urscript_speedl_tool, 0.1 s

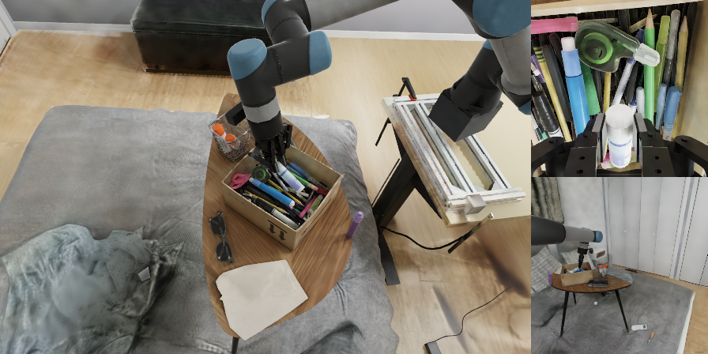R 30 661 501, 23 96 -16, 66 -4 75, 20. Camera 783, 0 82 57, 100 0 0

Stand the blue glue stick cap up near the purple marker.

speedl(in_tool([-0.010, -0.002, -0.061, 0.10, 0.58, -0.16]), a=5)
rq_move(254)
